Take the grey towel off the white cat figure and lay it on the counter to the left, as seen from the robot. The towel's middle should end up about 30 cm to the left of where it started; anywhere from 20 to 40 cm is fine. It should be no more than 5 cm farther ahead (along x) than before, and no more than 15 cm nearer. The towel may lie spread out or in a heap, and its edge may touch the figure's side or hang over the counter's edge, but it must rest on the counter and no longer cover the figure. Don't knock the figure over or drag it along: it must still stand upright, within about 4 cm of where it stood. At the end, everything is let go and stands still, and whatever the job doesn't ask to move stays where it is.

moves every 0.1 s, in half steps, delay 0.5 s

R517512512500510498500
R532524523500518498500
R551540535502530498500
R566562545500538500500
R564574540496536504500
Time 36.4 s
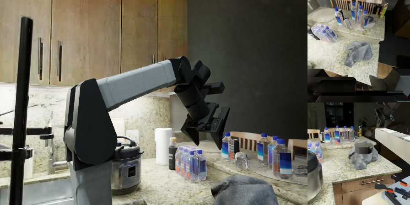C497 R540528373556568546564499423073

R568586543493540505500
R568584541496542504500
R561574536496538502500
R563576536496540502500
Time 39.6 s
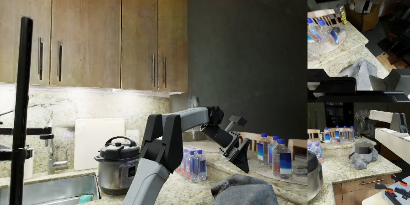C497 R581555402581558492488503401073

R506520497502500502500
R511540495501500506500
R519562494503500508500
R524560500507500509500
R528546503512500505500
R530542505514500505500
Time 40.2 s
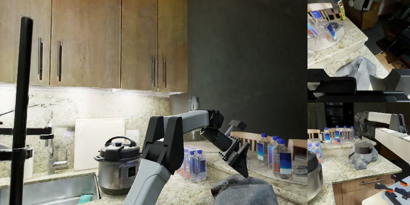C497 R581558402579560490488499401073

R527548507511498507500
R523550508511498507500
R523552508509498507500
R522548506507498507500
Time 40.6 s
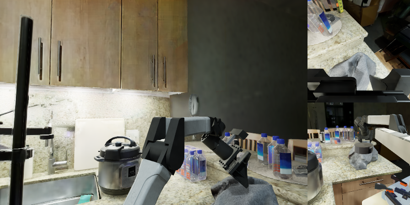C497 R580567400576563487488494401073

R522542506507498507500
R518544506507498507500
R518548504507498509500
R518552504505498509500
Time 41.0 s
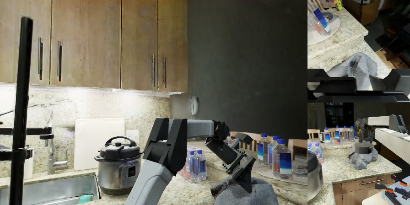C497 R582571400575565488487496401073

R518554502505498509500
R516552502505498509460
R514550501503498510460
R510546499501498510460
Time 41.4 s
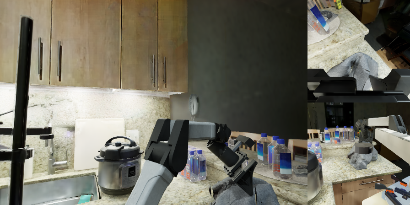C497 R583573400575566489487498401073

R510534497501498508460
R508532497503498508461
R508532497501498508461
R508530497501498506461
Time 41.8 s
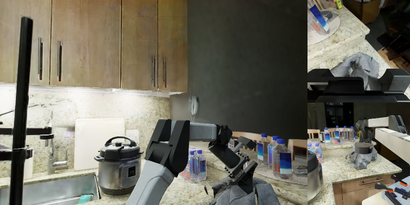C497 R584575401575566490488499401050

R506528497
R504524496
R500520498
R496518498
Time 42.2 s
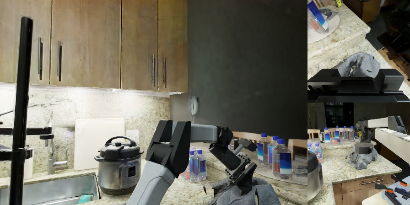C497 R585576401574567490488499401039

R494514499
R494510499
R494506499
R494506499
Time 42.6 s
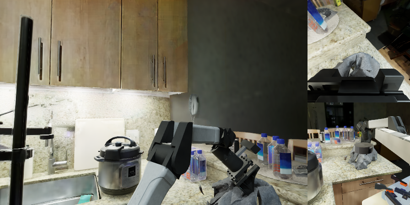C497 R586577401573567491487501401038

R494504499
R494504499
R494504497
R494504499
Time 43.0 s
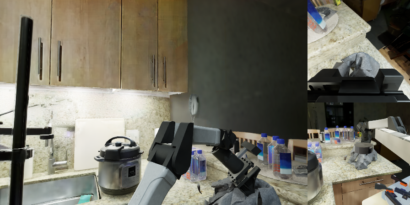C497 R587579401573567491487501401037

R494504499
R494504499
R494504497
R494502497
R494502499
R494480499498500496490
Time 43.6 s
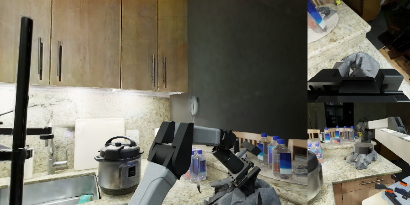C497 R587579401573567491487501401037

R496458502497500490490
R496432504496500482490
R500404504496500476490
R499378506495502467490
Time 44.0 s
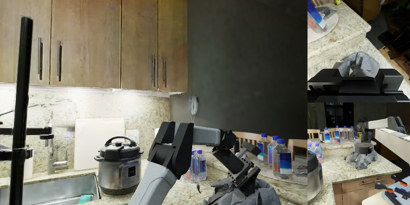C497 R587579401573568491488501401037

R501354508498502462490
R505332509500502456490
R509340507506504458490
R514348503512506461490
R516354502518508464490
R518356502520508464490
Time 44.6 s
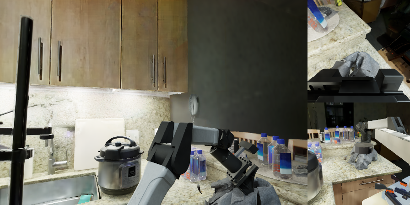C497 R586577401575565489489496401037

R518356504520508464490
R518356504520508464490
R516334506518506458490
R512350503518506462490
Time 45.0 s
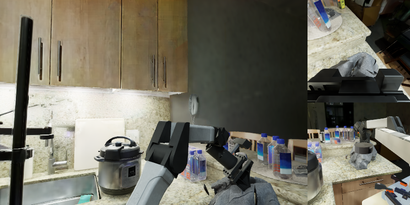C497 R584575401577562487492490401037

R512350503514504461490
R514356503512504461490
R513342507510502455490
R509324509509498449490
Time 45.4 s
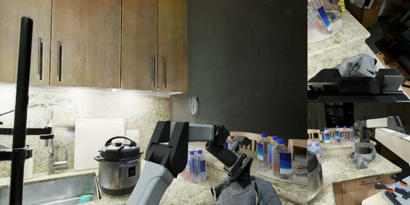C497 R585571402579559487491491401037

R508344505512498457490
R508326505515496451490
R508316501513496449490
R508350501512498457490
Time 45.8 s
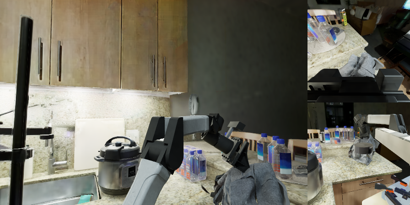C497 R586557403586549487490493401037

R504344502510496455490
R502334502511494453490
R500330502509492451490
R496356496512496461490
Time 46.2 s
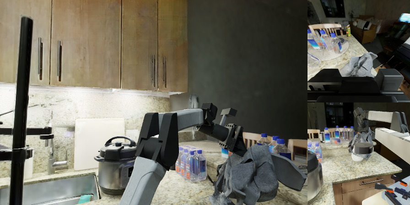C497 R587542405593535491493493400037

R493356493514496461490
R493388489513498471490
R493408489514500477490
R489420489516500481490
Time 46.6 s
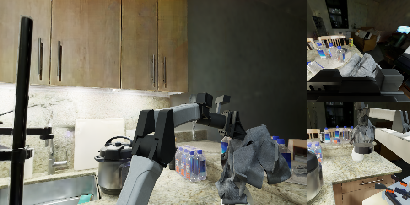C497 R589527407598519495497493400037

R489424489518500484490
R489428489518500484490
R489430489518500484490
R489436489517500486490
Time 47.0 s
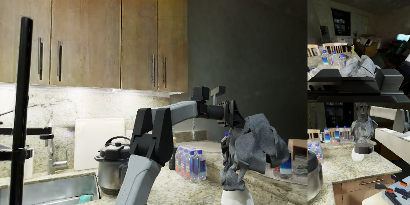C497 R589517408600508498499491400037

R491450489513500489490
R495474493509500495490
hold
R505520507
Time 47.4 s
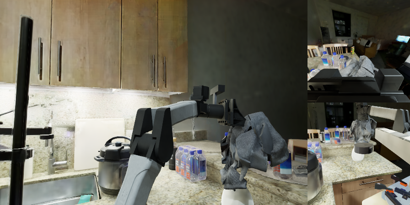C497 R589514408600506498499492400037

R505524507496500504490
R505524507496500504490
R505524507496500504490
R505524507496500504490
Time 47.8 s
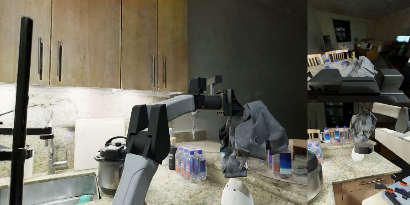C497 R588504406600498499499501400037

R505522507496500504490
R505522507496500504490
R505522507496500504490
R505522507496500504490
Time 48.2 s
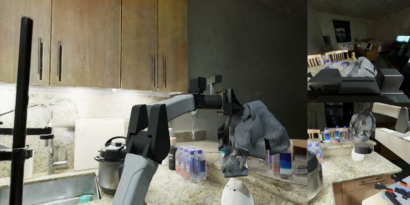C497 R587504406600498499499501400037

R505520507
R503516506
R504514504
R504512504
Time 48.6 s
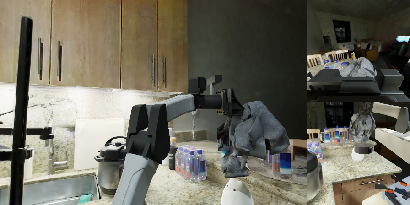C497 R587504406600498499499501400037

R502508502
hold
hold
hold
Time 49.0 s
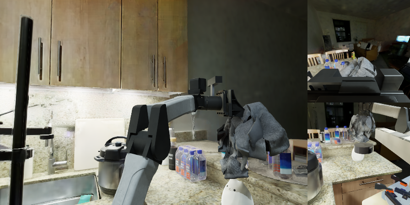C497 R588505406600499499499500400037

hold
hold
R480498516500494500490
R463498533500486500490
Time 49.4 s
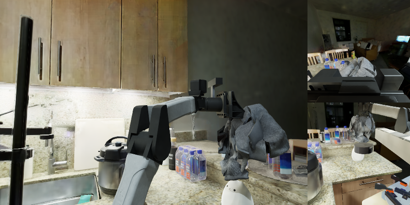C497 R588507407600500499499499400037

R441496550500478500490
R426478557504470498490
R423452549511470495490
R419426542515468491490
R418414536519468490490
R414412538519466490490
R435420526519472490490
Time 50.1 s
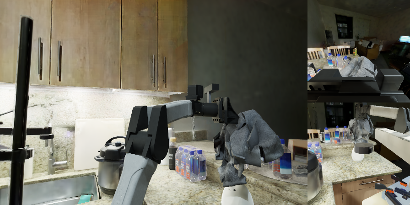C497 R584514413600504504504493400037

R437428530517472492490
R434434534517470494490
R423434543517466494490
R432432534517470494490
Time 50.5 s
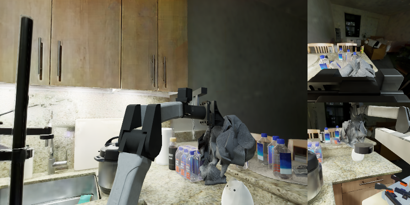C497 R573516423598506518518492402037

R430430533517470494490
R430430533519470494490
R424430539519466494490
R435430528519470494490
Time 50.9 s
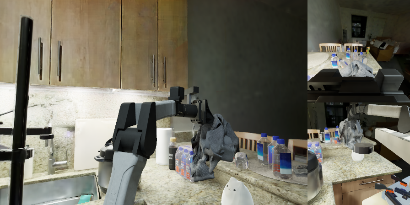C497 R564515431595506529529493405037

R435436530519468494490
R435442532518466496490
R432444536518464496490
R428454541518458498490
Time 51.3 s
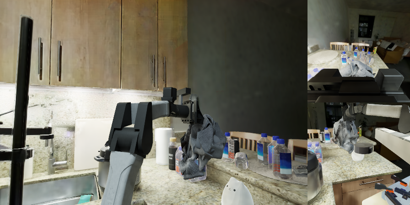C497 R555516439591507541542493409037

R427464545518456498490
R438462536518462498490
R447472533514470503490
R453480532507478509490
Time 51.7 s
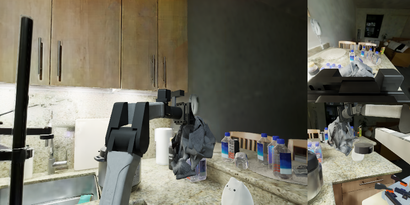C497 R546518446585508553553493416037

R454498534503482514490
R464524535496484520490
R472554535490486521490
R481578530484488523490
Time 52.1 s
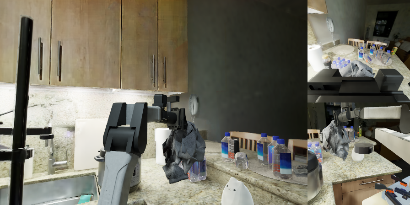C497 R538525454574512566567493426037

R484560521488490519490
R488554517490490519490
R492546515494490518490
R496550518494490520490
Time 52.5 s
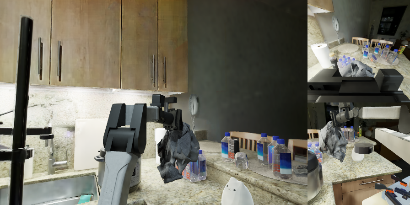C497 R533527458569516570572496430037

R496536518496490516490
R500548516494492518490
R507552515492492517490
R511558515492494519490
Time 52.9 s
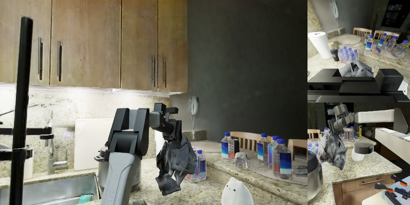C497 R531542461565530569574494433037

R513538511496494516490
R509552507492494517490
R509552509492494517490
R509550511492494517490
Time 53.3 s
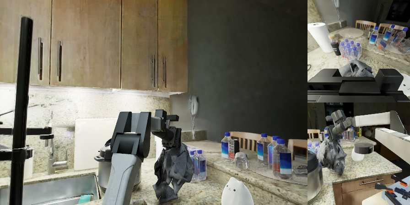C497 R529553463560539569577494436037

R507544511492494517490
R502538504492496515490
R496546500490494515490
R492550497488494517490
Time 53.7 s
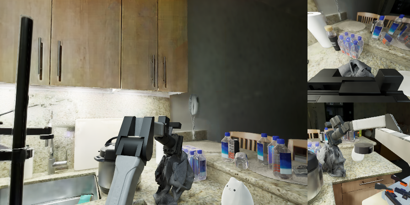C497 R530564464557547568578495438037

R492554497488494517490
R492556495486494517490
R497548494488496515490
R499542492488496515490
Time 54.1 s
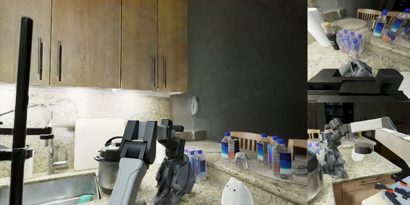C497 R533567467555549568579497438037

R499542490486496515490
R499546490486496515490
R497544488487496513490
R497540486487496513490
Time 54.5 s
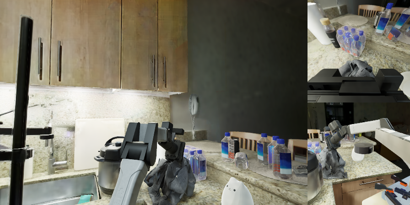C497 R532572468553552568580498440037

R498538484487498513490
R498538484487498513490
R498536484487498513490
R498536484489498511490
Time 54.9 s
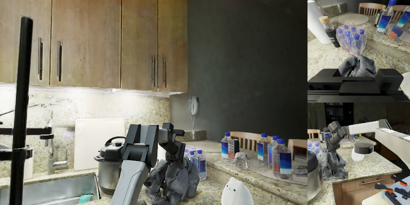C497 R532573469552553568580499440037

R498536482489498511490
R496534482487498509490
R496532483487498507490
R495528485490500503490
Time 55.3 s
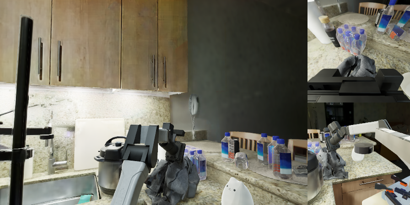C497 R532573469551553568580499440037

R495520489492500501490
R497510494
R499510494
R499510494
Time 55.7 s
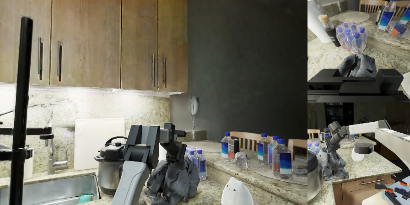C497 R532575468549556567581501441037

R499510494
R498508496
R498508496
R498508496
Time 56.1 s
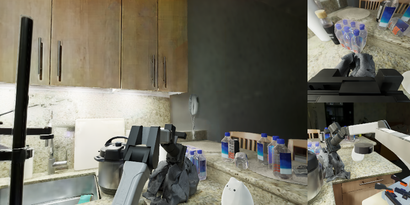C497 R532576467548558566581501441037

R498506498
R498506498
R498506498
R500506498
R500504498
hold
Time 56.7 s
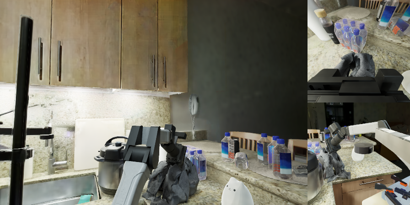C497 R532577467548558566581501441037

R500502500500500500537
R500502500500500500537
R500502500500500500536
R505484511506500497515
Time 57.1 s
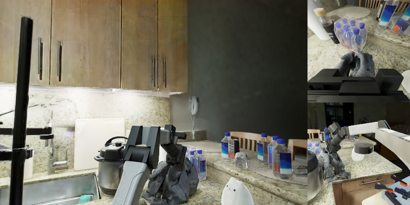C497 R532577467548559566581501441037

R508464519513500495500
R506462519513500495500
R506462519513500495500
R503440510515500493500
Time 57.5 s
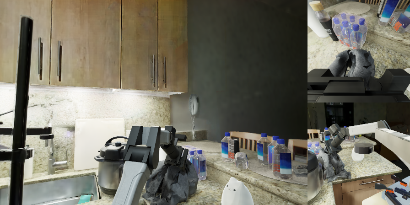C497 R531581465547563563581499441067

R498418504517500494500
R489384491519500490500
R484346480521500488500
R486352481521500488500
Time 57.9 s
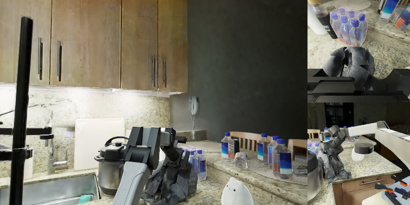C497 R531582464546564562581499441074

R478330478523500486500
R473326469523500486500
R471338463519500488500
R471346463517500490500
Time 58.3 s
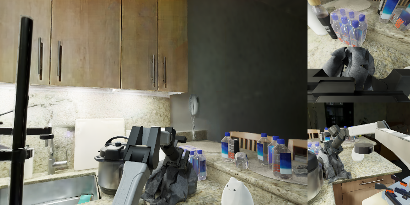C497 R531581464546564562581499441074

R481382472513500491500
R488410481511502493500
R491426485511502493500
R493430487511502493500
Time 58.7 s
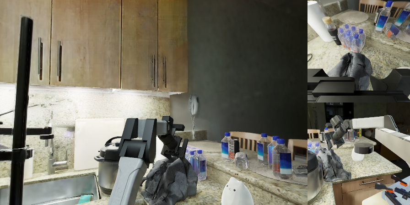C497 R529564461549557566581500441074

R493426491513500493500
R493426493515500493500
R492426495515500493500
R496436496515500493500
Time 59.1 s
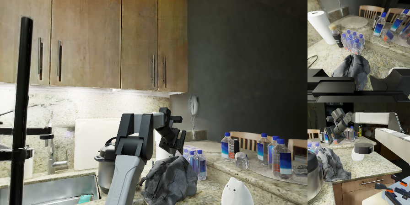C497 R526555458549555567581499441074

R500458498510500497500
R502490502
R505514509
R505522509
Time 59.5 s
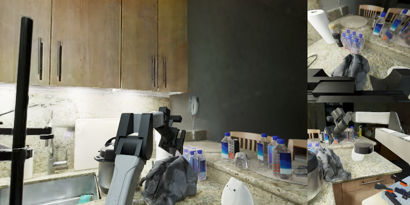C497 R526553457550555567581499441074

R505522509
R505522509
R503522508
R503522506
